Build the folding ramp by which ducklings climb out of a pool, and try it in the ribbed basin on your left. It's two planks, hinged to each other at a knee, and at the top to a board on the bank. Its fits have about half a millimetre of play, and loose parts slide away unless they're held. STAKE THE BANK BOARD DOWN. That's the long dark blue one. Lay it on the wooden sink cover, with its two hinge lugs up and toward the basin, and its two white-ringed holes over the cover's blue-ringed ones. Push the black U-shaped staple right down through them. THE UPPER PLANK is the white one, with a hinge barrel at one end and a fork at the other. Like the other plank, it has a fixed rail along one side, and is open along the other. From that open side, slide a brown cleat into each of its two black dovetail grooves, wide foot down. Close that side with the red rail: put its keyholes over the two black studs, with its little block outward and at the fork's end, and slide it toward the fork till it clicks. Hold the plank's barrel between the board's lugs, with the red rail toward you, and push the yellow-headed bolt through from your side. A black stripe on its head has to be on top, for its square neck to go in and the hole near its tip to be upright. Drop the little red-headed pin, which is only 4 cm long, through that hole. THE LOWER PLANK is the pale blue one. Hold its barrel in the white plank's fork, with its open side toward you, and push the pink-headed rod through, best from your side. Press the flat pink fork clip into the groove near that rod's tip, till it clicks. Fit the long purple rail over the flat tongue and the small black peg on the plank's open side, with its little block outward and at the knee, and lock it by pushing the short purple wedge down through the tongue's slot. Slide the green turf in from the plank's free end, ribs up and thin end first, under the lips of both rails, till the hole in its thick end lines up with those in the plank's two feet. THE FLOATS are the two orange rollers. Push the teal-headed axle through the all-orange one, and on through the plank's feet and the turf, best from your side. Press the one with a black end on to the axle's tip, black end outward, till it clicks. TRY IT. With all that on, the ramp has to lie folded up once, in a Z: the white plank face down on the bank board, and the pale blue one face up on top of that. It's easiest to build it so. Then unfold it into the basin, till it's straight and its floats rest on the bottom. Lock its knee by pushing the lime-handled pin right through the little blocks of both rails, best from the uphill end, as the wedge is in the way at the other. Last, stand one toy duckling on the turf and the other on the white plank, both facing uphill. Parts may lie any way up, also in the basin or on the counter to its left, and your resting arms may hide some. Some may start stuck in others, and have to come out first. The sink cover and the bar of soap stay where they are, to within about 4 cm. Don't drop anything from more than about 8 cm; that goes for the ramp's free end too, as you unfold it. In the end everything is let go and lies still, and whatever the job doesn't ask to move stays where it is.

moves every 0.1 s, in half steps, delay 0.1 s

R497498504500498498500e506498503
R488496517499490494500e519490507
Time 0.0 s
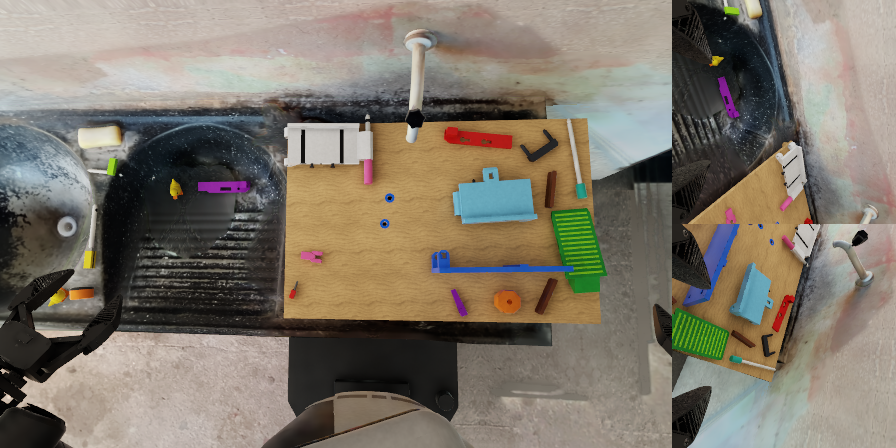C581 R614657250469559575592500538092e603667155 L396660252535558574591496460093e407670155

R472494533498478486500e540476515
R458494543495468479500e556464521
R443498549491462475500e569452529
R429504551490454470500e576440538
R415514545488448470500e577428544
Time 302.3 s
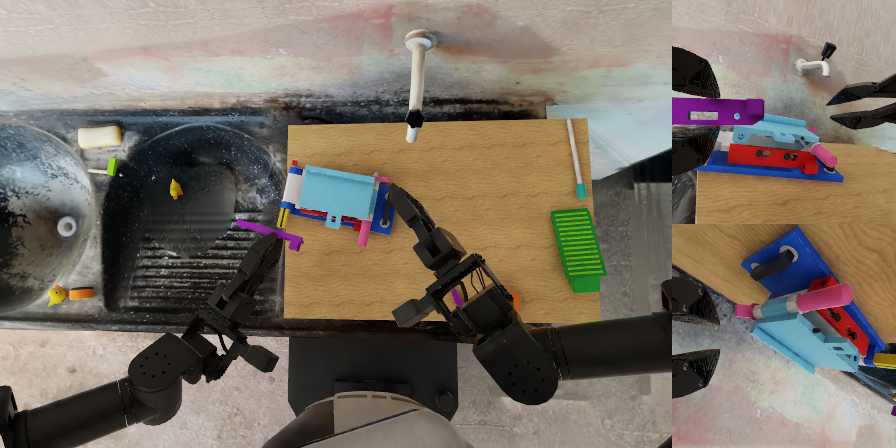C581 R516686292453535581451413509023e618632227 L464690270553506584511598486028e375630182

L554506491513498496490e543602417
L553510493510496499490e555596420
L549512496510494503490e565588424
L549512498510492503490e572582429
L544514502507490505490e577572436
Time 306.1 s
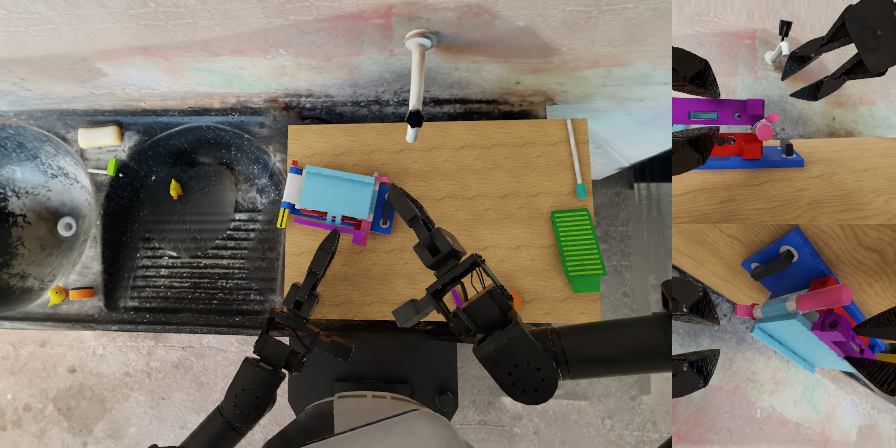C581 R516686292453535581451413509023e618632227 L489696274544499590500600501028e409670152

L499498504
L499500504
L501498506
L501498506
L501498504
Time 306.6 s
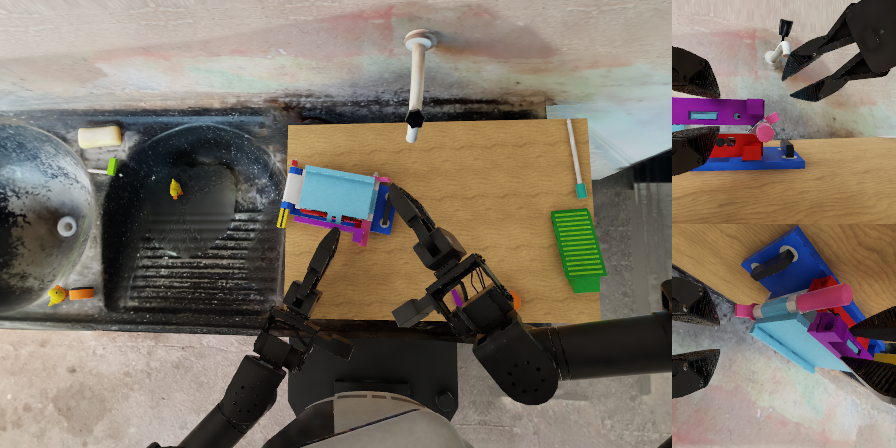C581 R516686292453535581451413509023e618632227 L489696275544499590500600501028e410670152

L501500504
L501498506
L501498506
L501498506
L501498506
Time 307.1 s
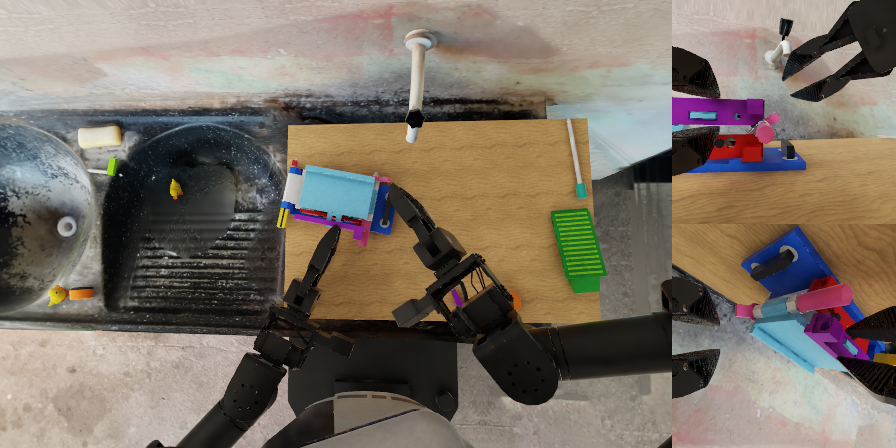C581 R516686292453535581451413509023e618632227 L489696276544499590500600501028e410671153

L501498504
L501498504
L501498504
L501498506
L501498506
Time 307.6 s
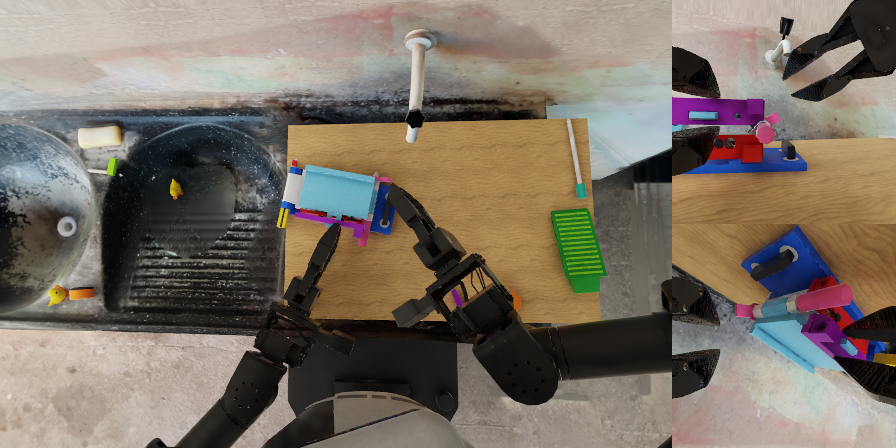C581 R516686292453535581451413509023e618632227 L489696277544500590500600501028e410671154

L501498506
L501498504
L501498504
L501498504
L501498506
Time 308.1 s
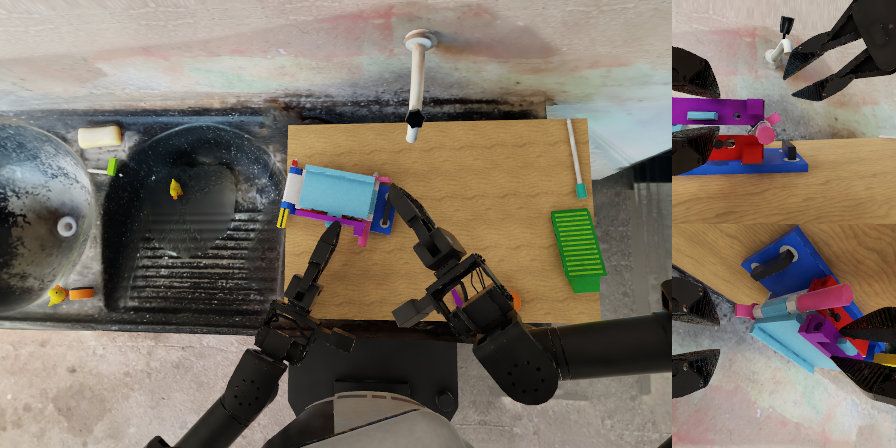C581 R516686292453535581451413509023e618632227 L489696278544500590500600501028e411672154

L501498506
L501498506
L501498504
L501498504
L501498504
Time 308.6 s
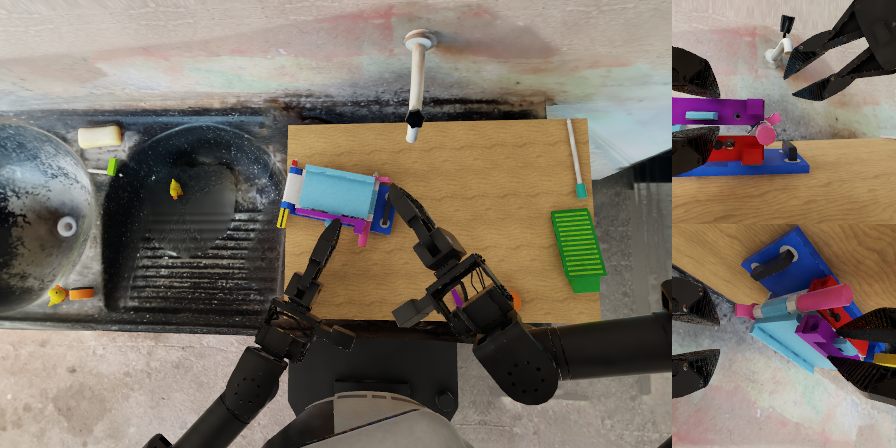C581 R516686292453535581451413509023e618632227 L490696279544499590500600501028e411672155

L503498506
L503498506
L503498504
L502498502
L501498504
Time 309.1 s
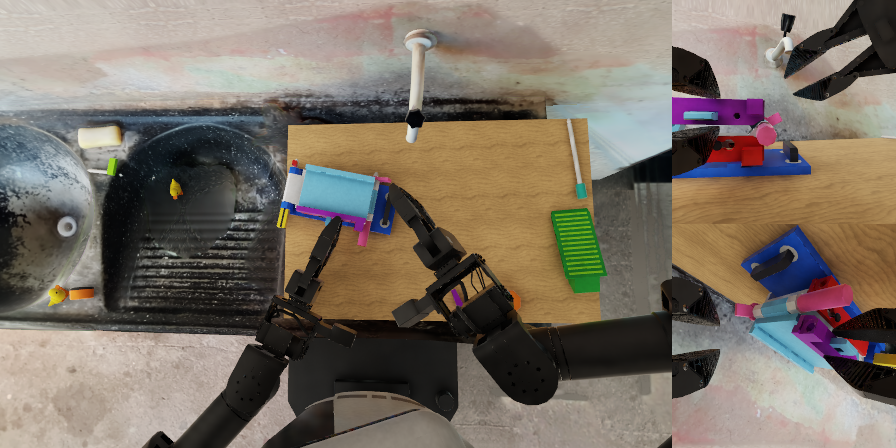C581 R516686292453535581451413509023e618632227 L490696280544500590500600501028e411673156

L503498504
L503498506
L503498504
L501498504
L501498504
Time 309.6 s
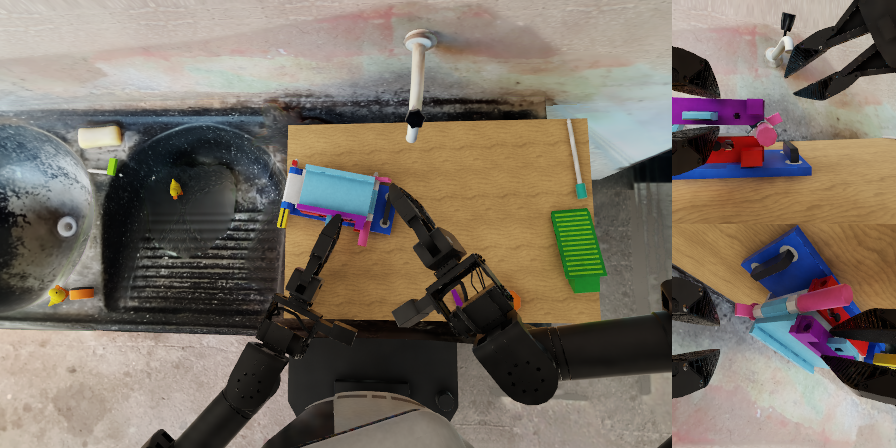C581 R516686292453535581451413509023e618632227 L490696281544500590500600501028e412673156

hold
hold
L500500500
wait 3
L500500500500500500514
L500500500500500500509
L500500500500500500507
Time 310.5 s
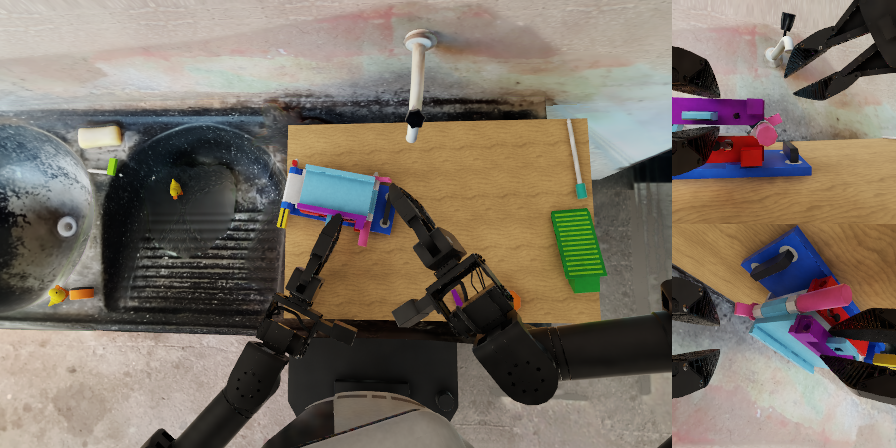C581 R516686292453535581451413509023e618632227 L490696281544499590500600501031e412673157

hold
hold
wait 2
L497500494
L495500489
L493500489
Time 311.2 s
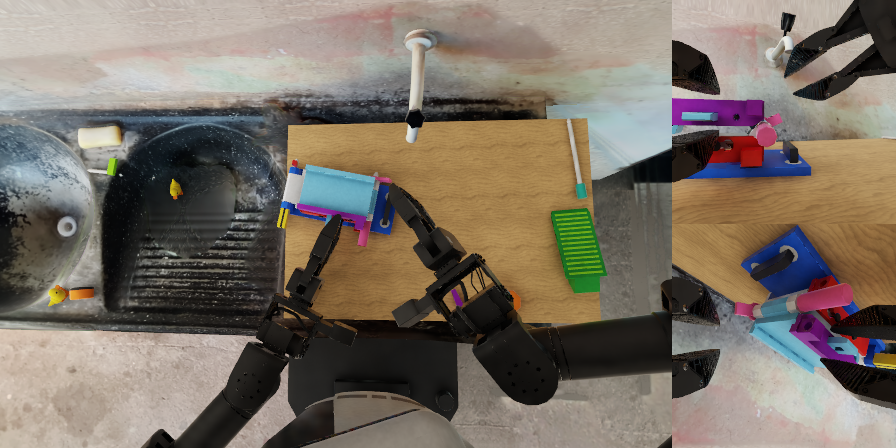C581 R516686292453535581451413509023e618632227 L490696281544499590500600501035e411673156

L493500491
L491498491
L493498491
L493498493
L495498493
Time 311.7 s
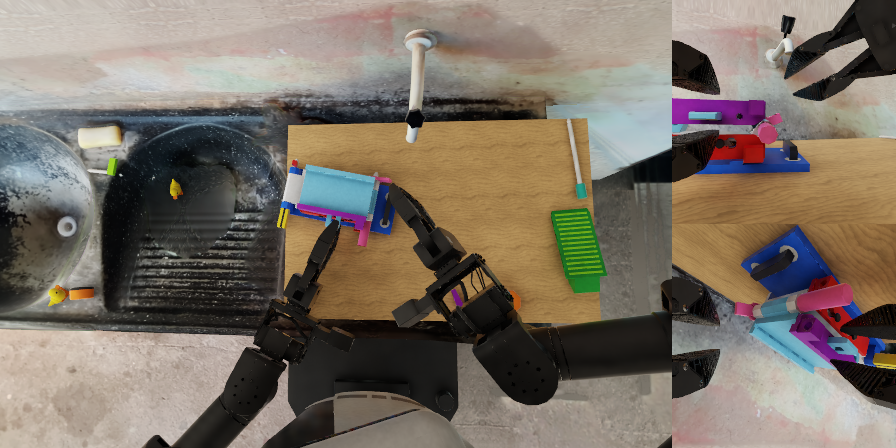C581 R516686292453535581451413509023e618632227 L489696278544500590500600500035e410671154

L495498495
L495498495
L495498495
L495498495
L494498497
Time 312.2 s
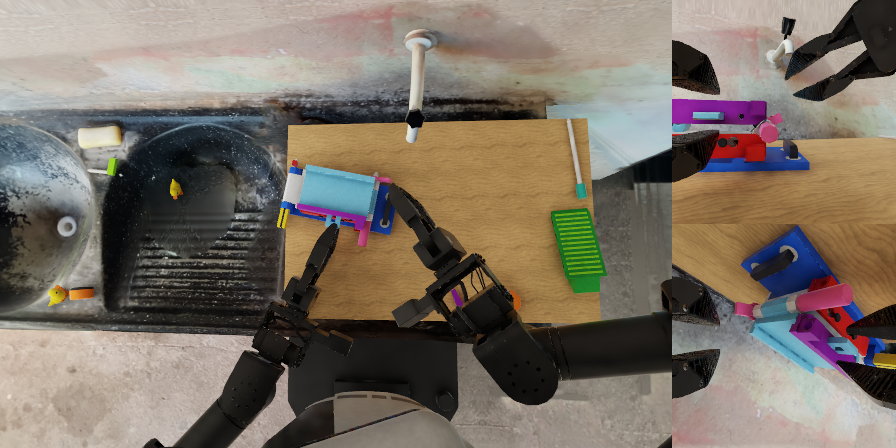C581 R516686292453535581451413509023e618632227 L488696277544500590500600500035e409670153

L494498497
L496498497
L497500496
L495498495
L495498495
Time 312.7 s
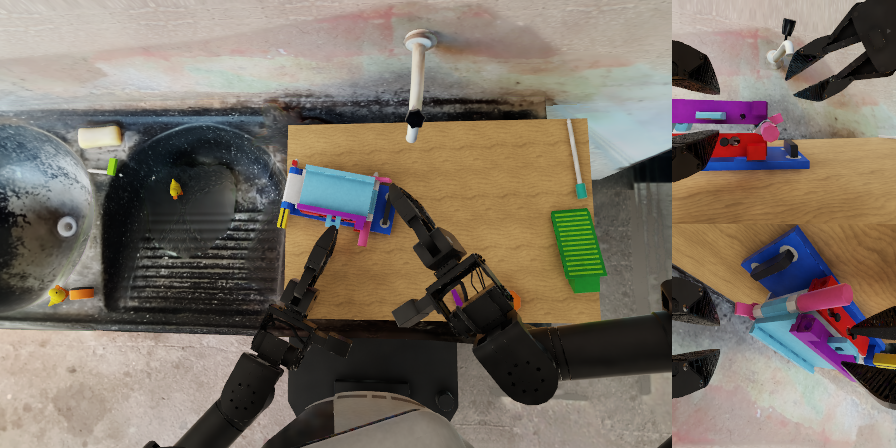C581 R516686292453535581451413509023e618632227 L488696275544500590500600500035e409670153

L494498497
L496498497
L496498497
hold
hold
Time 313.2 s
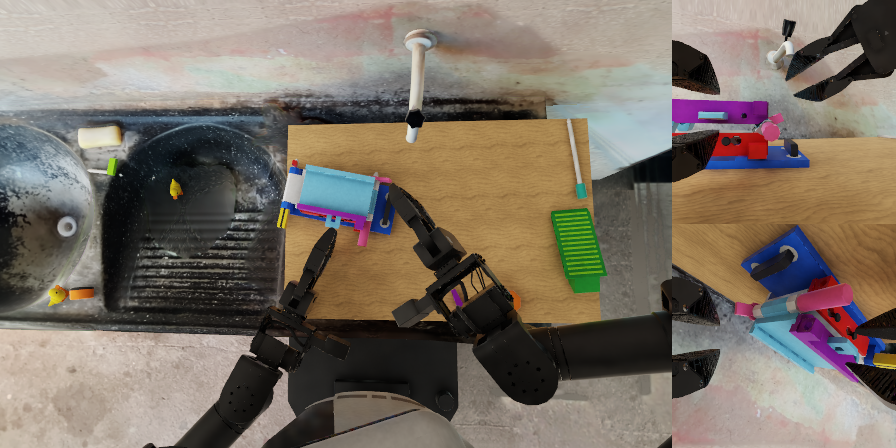C581 R516686292453535581451413509023e619631227 L487696275544500590500600500035e408669152

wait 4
R506502499e504498497
R524508499497500496500e516486484
R545514496489502489500e533472466
R566514492486502486500e545462447
R578508486486502486500e552454428
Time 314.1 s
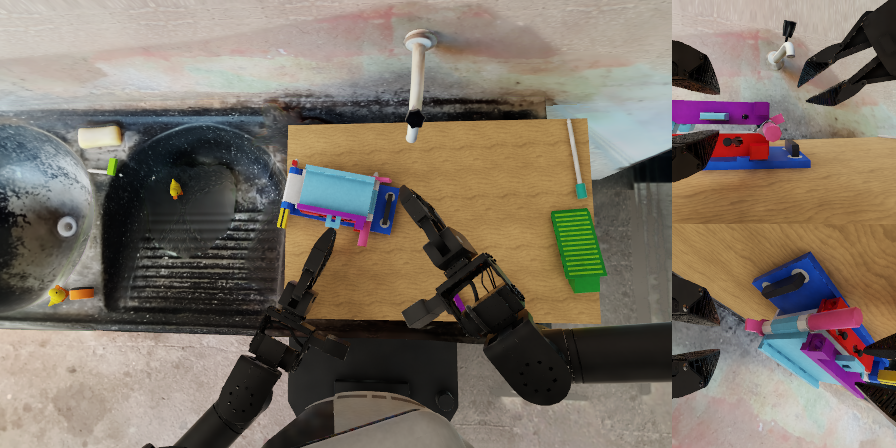C581 R524689291455544578446417515023e624627219 L487696275544499590500600501035e408669152

R590504478483506488500e552454412
R585500465479506489500e548460397
R574494455481506493500e539468386
R559482451482506500500e528480381
R540480445483504504500e516492379
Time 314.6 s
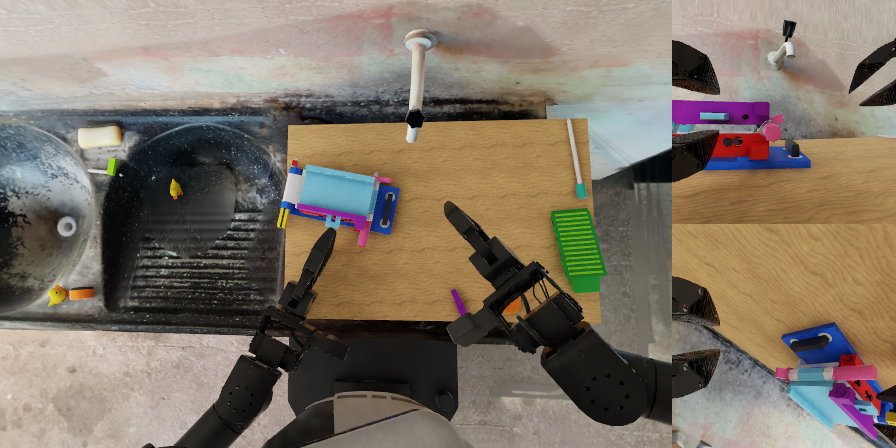C581 R543690282462559571440426530023e634619197 L487696275544499590500600501035e408669152

R523472449489502507500e507502388
R507472450489500509500e497514399
R497470461493500509500e491520416
R493472473497500508500e490518440
R492484483499498506500e493510465
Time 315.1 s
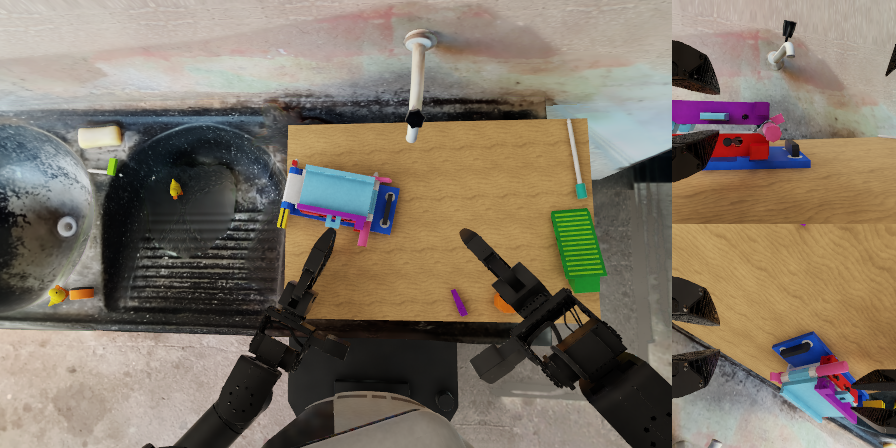C581 R547684269459564565445426539023e636620172 L487696275544499590500600501035e408669152

R495492493e498504486
hold
hold
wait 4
R501510492496502503500e499502496
R504532472484508512500e495504477
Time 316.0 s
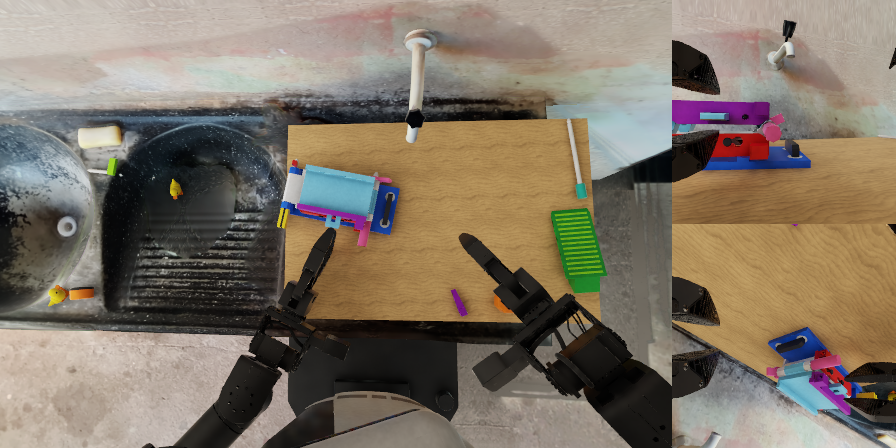C581 R546683268457564564447425539023e634621165 L487696275544499590500600501035e408669152

R505562444471516524500e486508452
R505580418461524537500e477508426
R501584399453534550500e466506407
R494576390448544560500e453502395
R490560394449554564500e442496391
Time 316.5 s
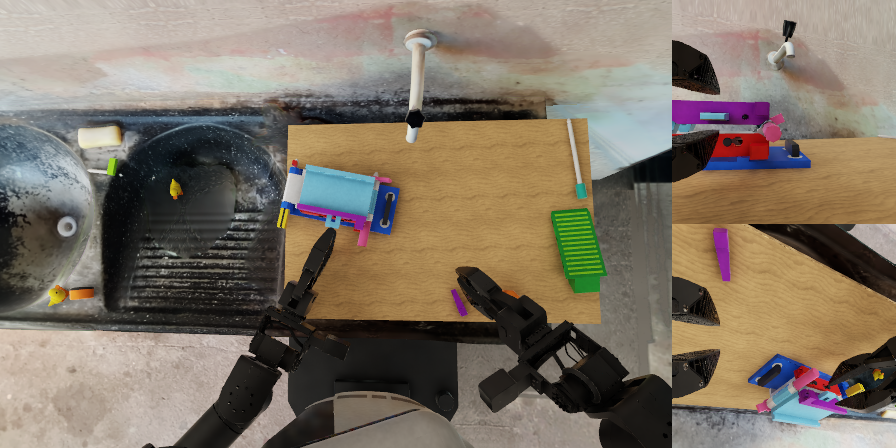C581 R545699247445565553490432573023e626622148 L487696275544499590500600501035e408669152

R492542406455564569500e430488390
R500528421459574567500e419480395
R516522438462580562500e414474406
R527518449468578556500e412472420
R538520459474574547500e416472434
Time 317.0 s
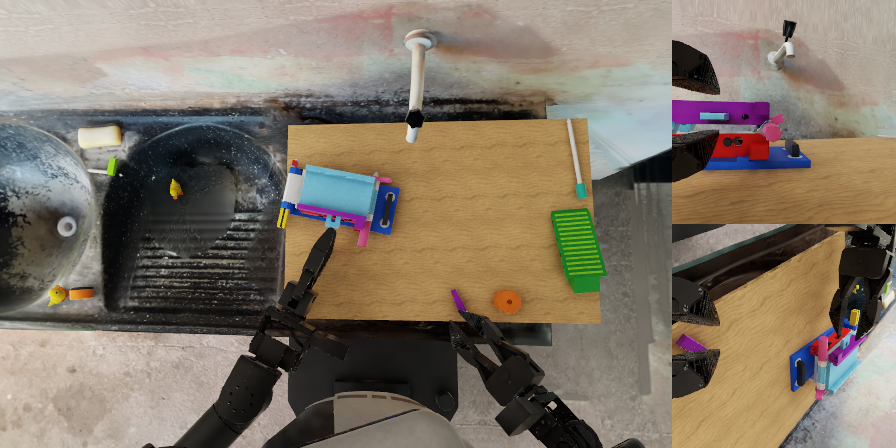C581 R546704231448552568564471571023e610618125 L487696275544499590500600501035e408669152

R541522463477566535500e428474450
R534518468482550526500e444476466
R521514477490530515500e466484481
R510508487495512505500e487494492
R501504494
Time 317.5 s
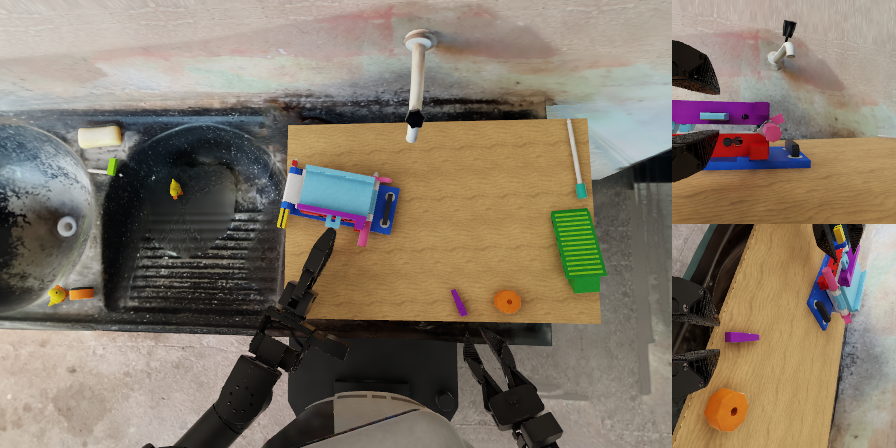C581 R554707225469552579593500537023e595614115 L487696275544499590500600501035e408669152

R498502498
hold
hold
R499502496
R500502498
R500502498
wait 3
R497506510498500498506
R491512519499500496506
R486506528
R488506527500502498500
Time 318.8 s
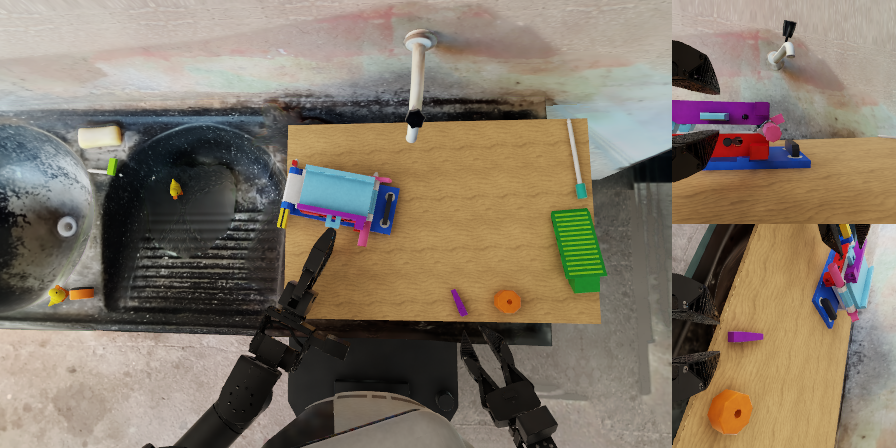C581 R553710227470554578593499537028e595617115 L487696275544499590500600501035e408669152

R490506527
R488506529
R491504519
R494504517
R494510517
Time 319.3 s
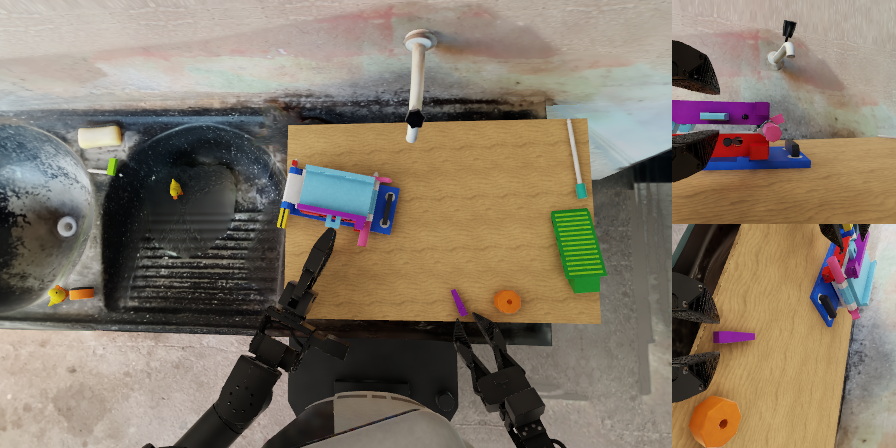C581 R551712232471555578593498536028e595624116 L487696275544499590500600501035e408669152

R496506514
R497502506
R500502500500500500471
R500500500500500500471
R500500500500500500481
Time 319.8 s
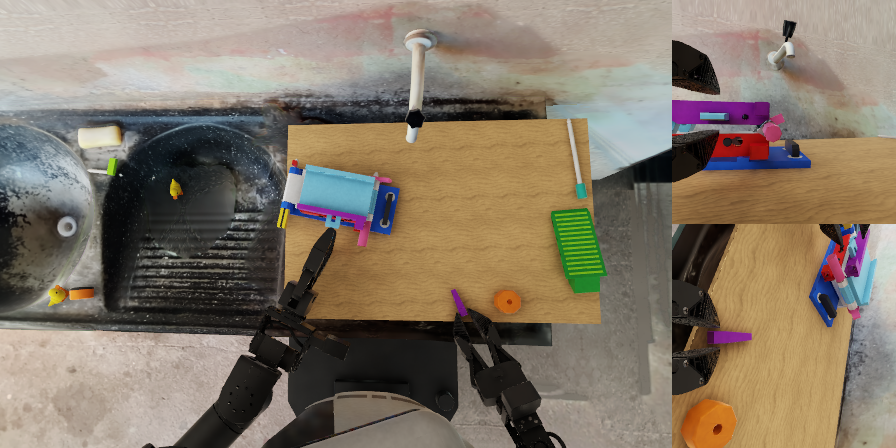C581 R550712234471554579593498536013e595626116 L487696275544499590500600501035e408669152

R500502500500500500488
R500500500500500500488
R500500500500500500488
R500490500
R500480500
R500456500
R500440500
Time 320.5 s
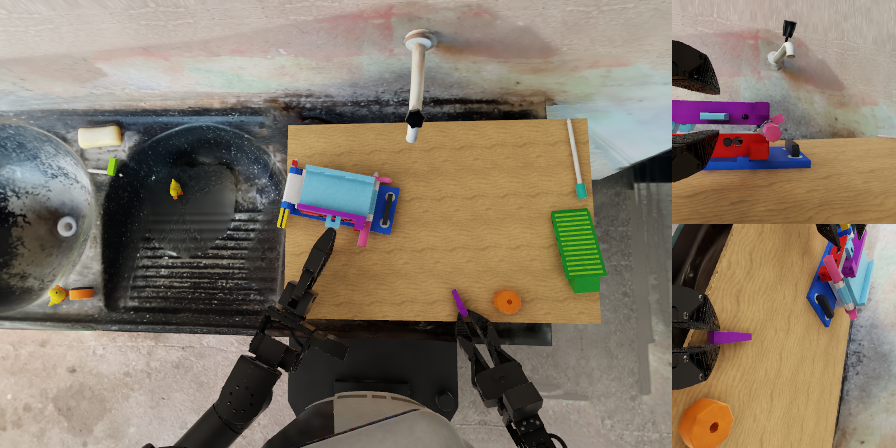C581 R550708233471554579593498536013e596622116 L487696275544499590500600501035e408669152

R500430500
R502430500
R500458500
R500486500
hold
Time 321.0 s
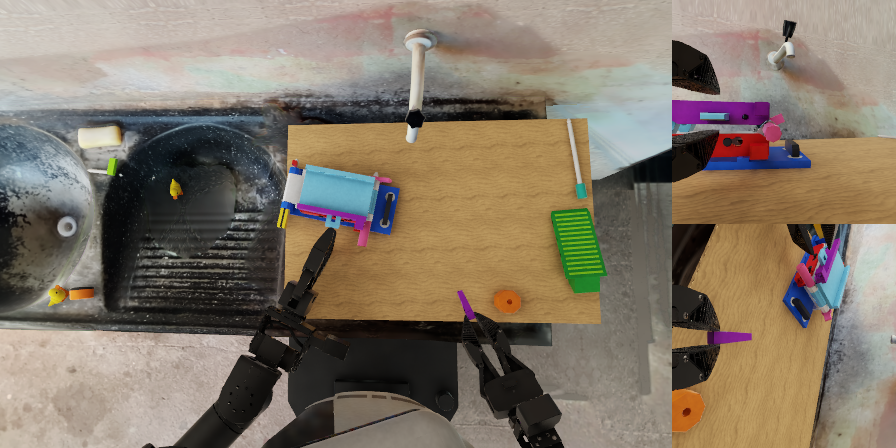C581 R550697233471554579593498536013e595612115 L487696275544499590500600501035e407668152

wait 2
L488500502e497496496
L453500504498498500500e486482486
L414496507498496502500e473466476
L390486508500494502500e463454471
L390474506e463450473
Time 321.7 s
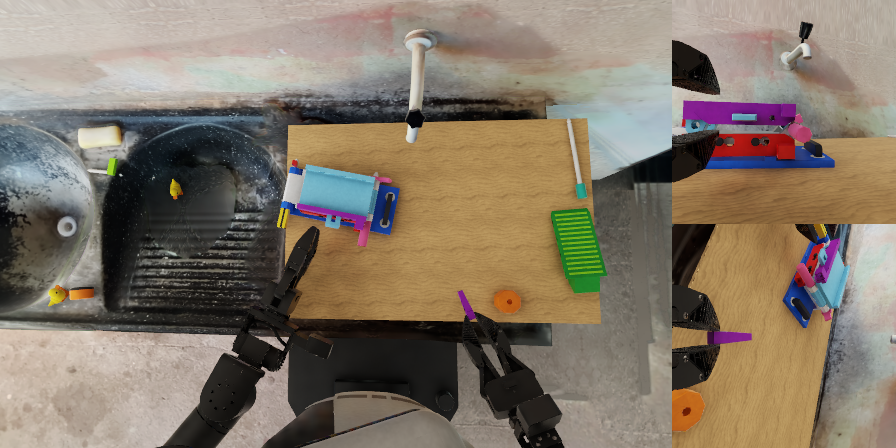C581 R550696234471554579593498536013e595612115 L472695276542500591501600499035e404664149

L411468500504500503500e469454478
L443474501e479468487
L474490501e491486495
L496496499
hold
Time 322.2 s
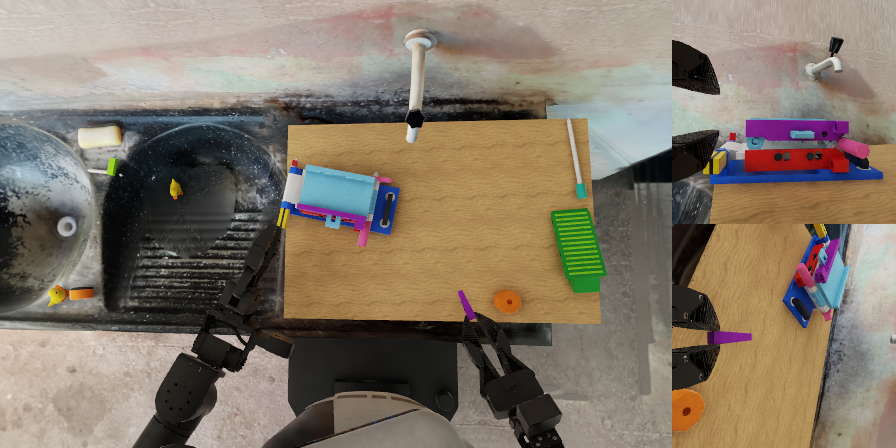C581 R550696234471554579593498536013e595612115 L460690276542499591499600501035e399656145

hold
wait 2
L512482502e498498500
L529448508500504500500e491494505
L535436507e489494507
L518460502e494496503
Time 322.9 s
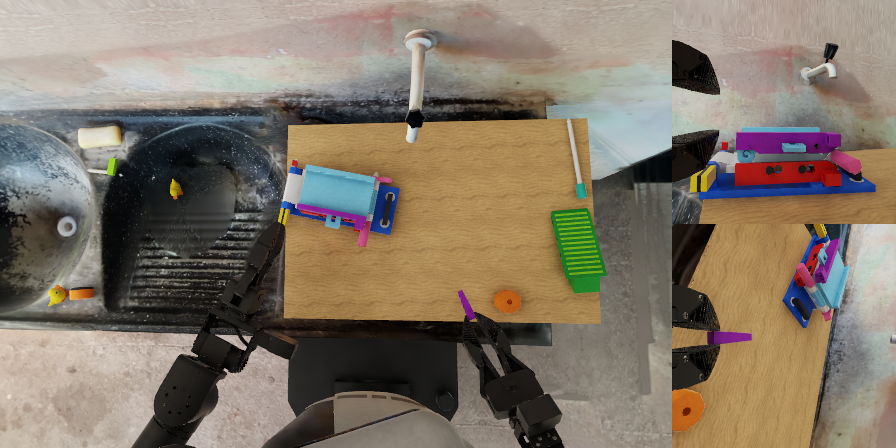C581 R550696234471554579593498536013e595612115 L464682277544499590499600501036e398656146

L506490499
hold
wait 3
R500460500
R500420500
R500442500
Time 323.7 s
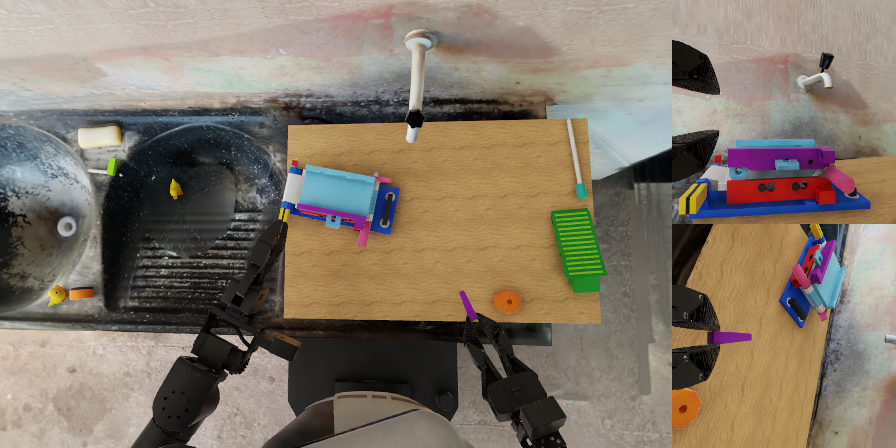C581 R550691234471554579593499536013e595609115 L465681277544499590500600501036e397655146

R500484498e530470520
Re521494513
hold
hold
hold
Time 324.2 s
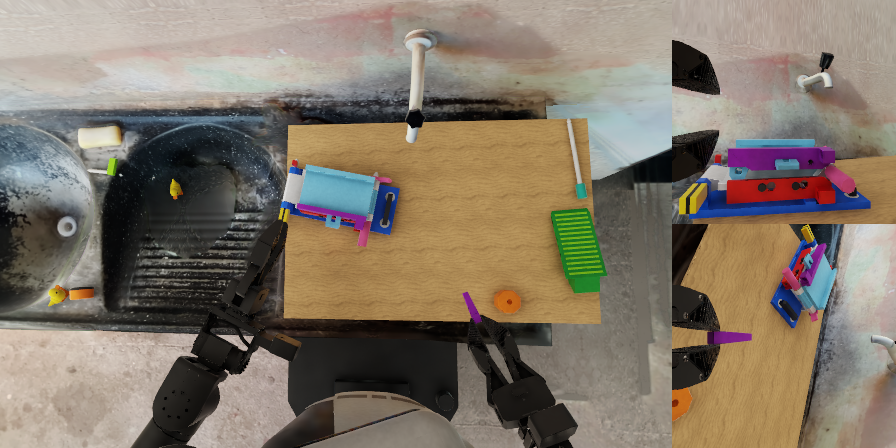C581 R551686233471555578593498536013e599600118 L465681277544499590500600501036e397655146

hold
R498498502500498498490e521498513
R494498503504494497490e528502518
R483498506507484495490e524512515
R478498511511478491490e536522521
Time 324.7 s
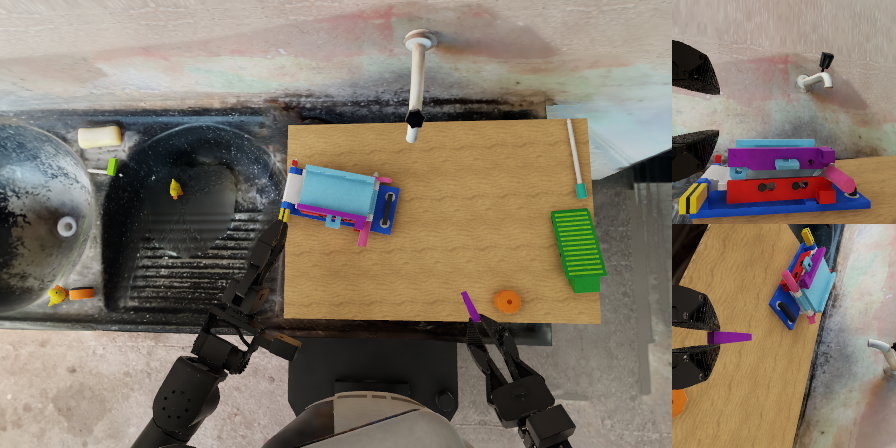C581 R549686234469553579592496539013e603601120 L465681277544499590500600501036e397655146

R474494517518472488490e550528533
R467492518522466487490e559532544
R459492521526460485490e565536555
R453490522531454482490e570540568
R447486521535450480490e570540580
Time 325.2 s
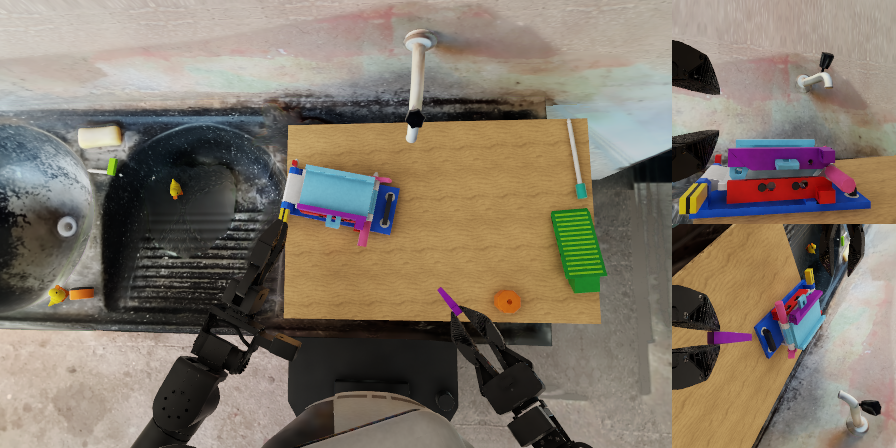C581 R539685238448543574571474565013e617609133 L465681277544499590500600501036e397655146

R441484518539446479490e569538592
R437486516543442477490e565536605
R436488514548438476490e559532619
R436490510552436475490e551526632
R438492508554434473490e540516640
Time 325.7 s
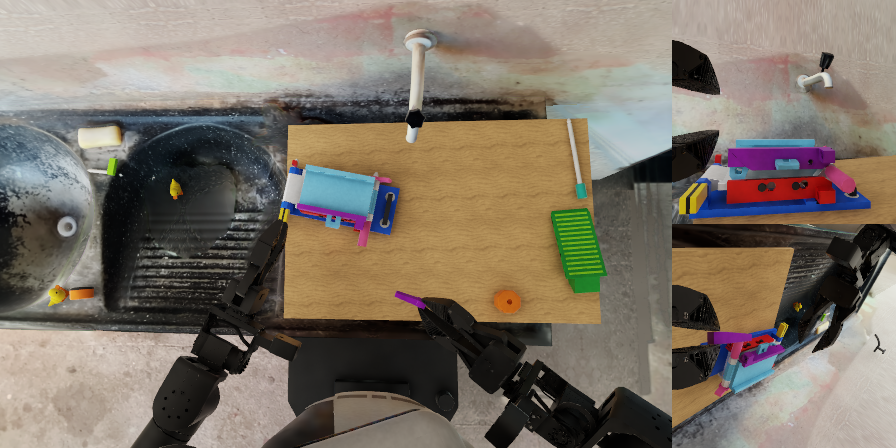C581 R523682240421532553522435573013e631617159 L465681277544499590500600501036e397655146

R441496506556432471490e527506647
R445500507558430469490e514496653
R450506510560430470490e500486655
R454510514560430470490e484476653
R461512521560432470490e470464649
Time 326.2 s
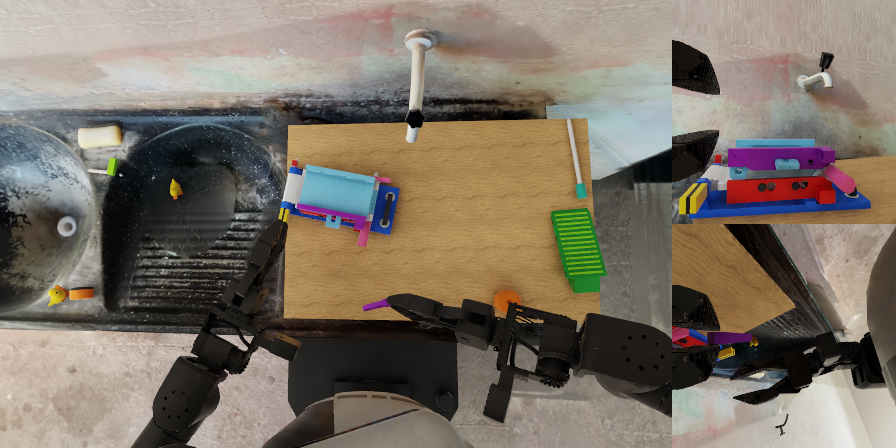C581 R510684241409539515465410525013e634615196 L465681277544499590500600501036e397655146

R468512530561434468490e455452641
R468512540561436468490e442444632
R469508550561438468490e432438620
R468502556560442470490e424436605
R466494562558446471490e418434590
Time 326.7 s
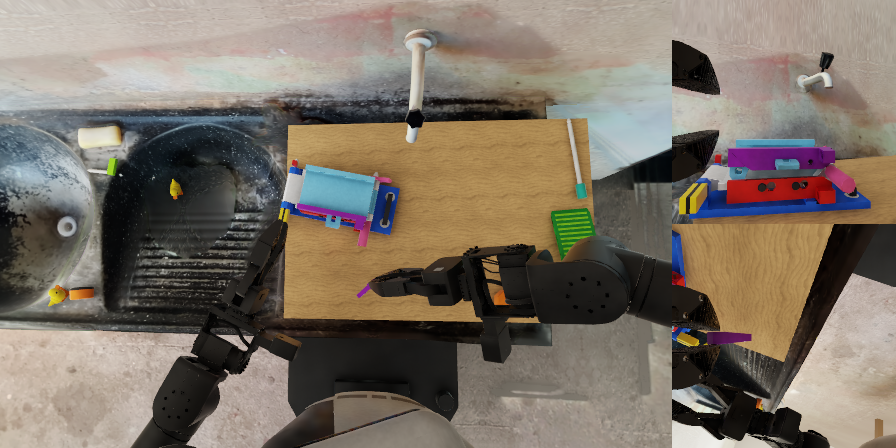C581 R504689251424565494445432452013e620603227 L465681277544499590500600501036e397655146

R463488566554450471490e411432577
R459482567552454473490e409434565
R455476565548458476490e411438551
R454474557543462479490e414444537
R453472550541466481490e422450528
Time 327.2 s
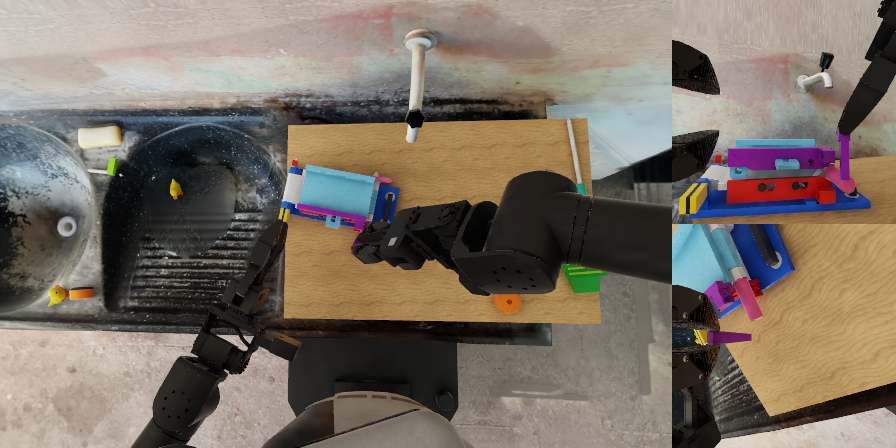C581 R497687267442582501459472413013e601589242 L465681277544499590500600501036e397655146

R456472543535470482490e429458521
R457472533528476488490e438464514
R463476523521480491490e451472508
R472484514515486492490e461480505
R479490505509492495490e475488503
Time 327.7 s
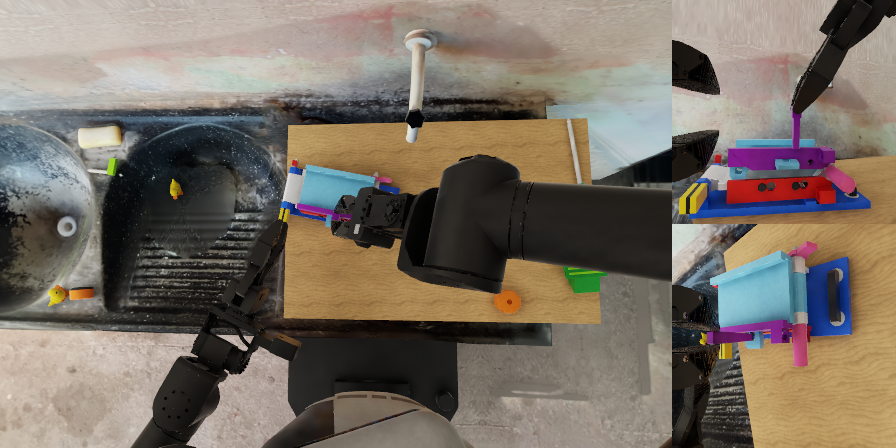C581 R488680279452587514477504403013e586580246 L465681277544499590500600501036e397655146

R488496496502494498490e490496501
R493498493
R495500491
R495500491
R495500491
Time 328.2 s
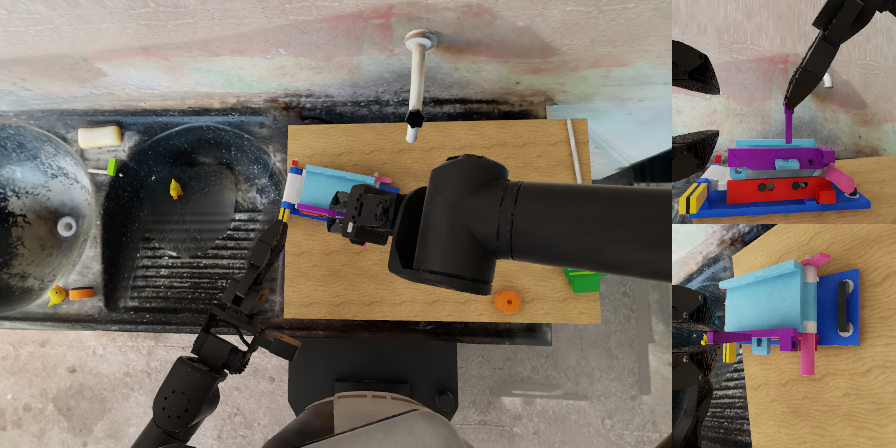C581 R487680280453587515479506402013e584579247 L465681277544499590500600501036e397655146

R495500491
R495502493
R497502496
hold
hold
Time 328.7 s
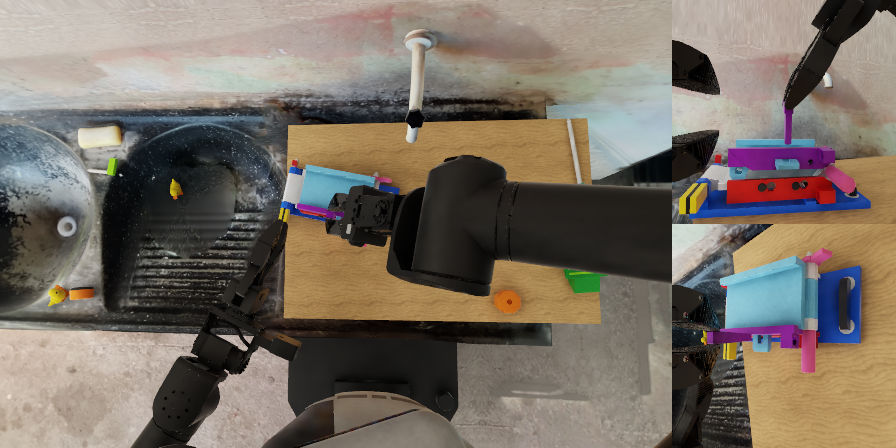C581 R486680279453587514480505402013e583579247 L465681277544499590500600501036e397655146

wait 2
R498504498
R498506498502502500490
R500506500
R498504498
R498504500502500502490
R498506500
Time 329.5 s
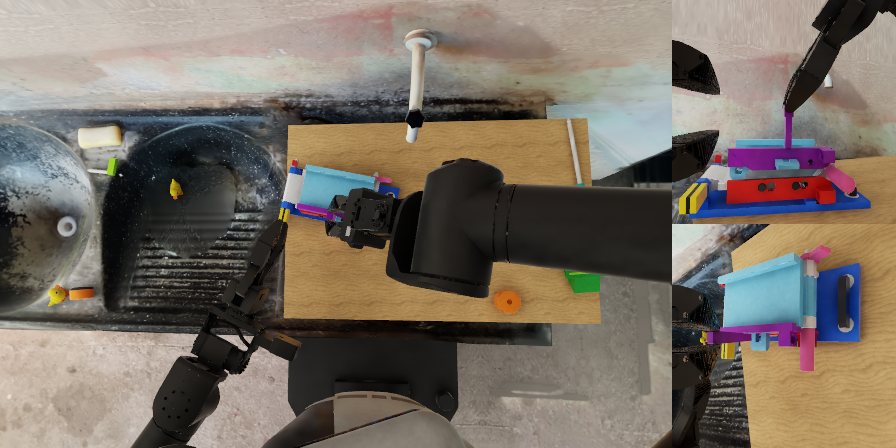C581 R486681278453587515479506402013e583579247 L465681277544499590500600501036e397655146

R502506500
R502504502
R500504502
R500504502
R500504502
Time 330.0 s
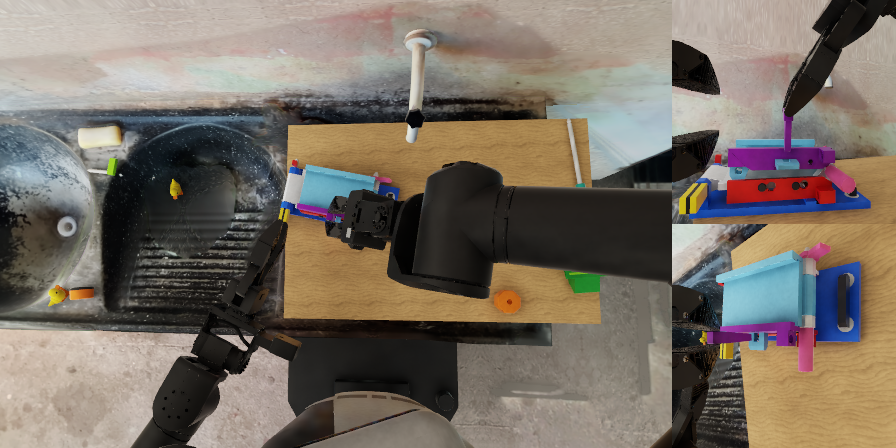C581 R486682278453587516479506402013e584580248 L465681277544499590500600501036e397655146

R500506502
R500506502
R500506502
R500504502
R500504502
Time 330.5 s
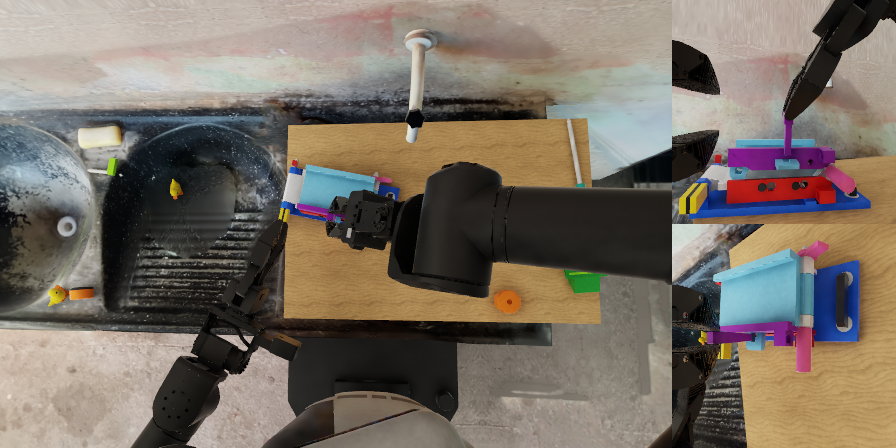C581 R486683278452587516479506402013e584581248 L465681277544499590500600501036e397655146

R499504504
R499506504
R500506502
R500504502
hold
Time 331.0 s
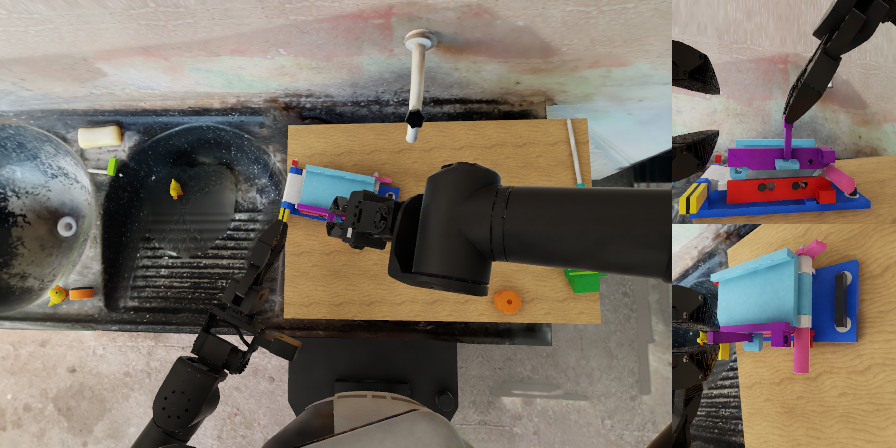C581 R486684278453587516479506402013e584581248 L465681277544499590500600501036e397655146

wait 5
R500502500
R500502500
R500504500
R498504500
R500506500
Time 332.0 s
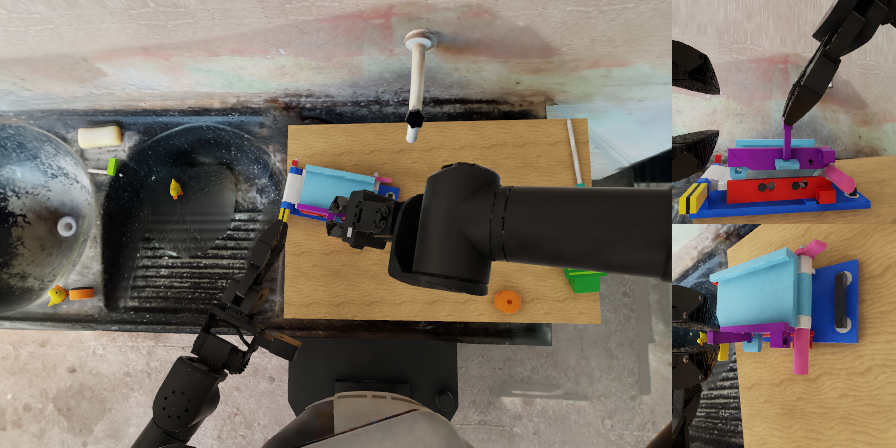C581 R486685279452586516479506402013e583582248 L465681277544499590500600501036e397655146

R500504500
R500506500
R500506502
R500506500
R500504500
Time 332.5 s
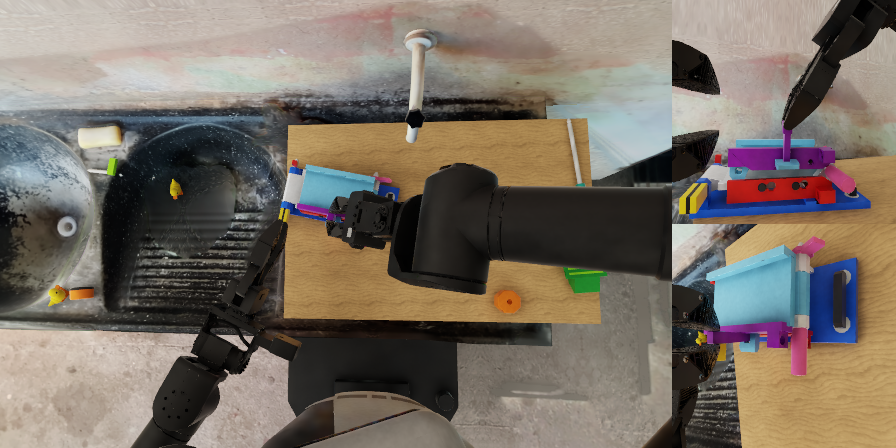C581 R486686279452586516479506402013e583583249 L465681277544499590500600501036e397655146

hold
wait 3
R500502500
R500504500
R500506500
R500506500
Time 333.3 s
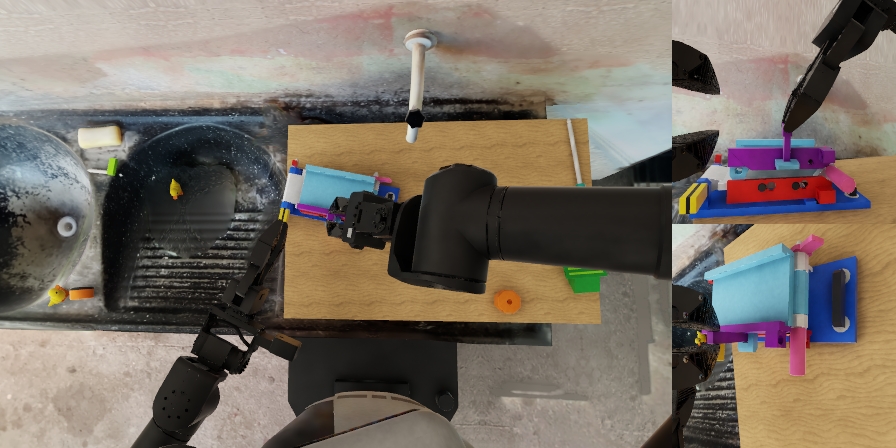C581 R486687279452586516479506402013e583583249 L465681277544499590500600501036e397655146

R500504502
R500502502
R500504500
R500504500
R500506500
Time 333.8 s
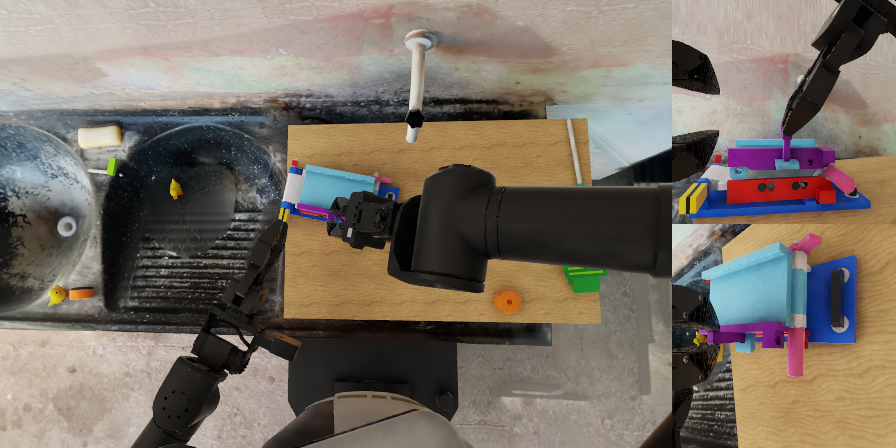C581 R486688279452586516479506402013e583584249 L465681277544499590500600501036e397655146

R500506500
R500506500
hold
R502502502
R502504502
